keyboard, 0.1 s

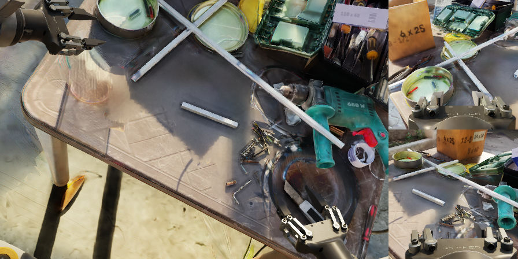R 394 742 181, -18 53 83, 96 -7 26, 61. L 25 753 468, 75 53 39, 40 9 -91, 49. Camera 853, 25 90 35, 96 -27 0

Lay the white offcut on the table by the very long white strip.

R> d10 f1 s3 k1 q2 x10 L> d15 f2 s7 k1 e2 j1 x12
